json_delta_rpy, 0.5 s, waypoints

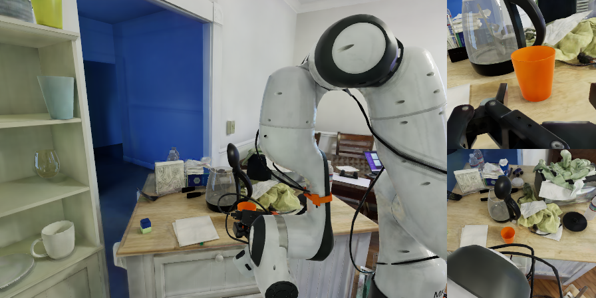R 412 -105 81, 60 -79 -11, -80 -59 -14, 88. Camera 93 556 512, 55 -80 -23, -82 -57 2

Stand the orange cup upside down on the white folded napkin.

{"arm": {"position": {"x": 1.4, "y": -0.9, "z": -5.5}, "rotation": {"roll": -5.8, "pitch": 5.7, "yaw": 2.9}}}
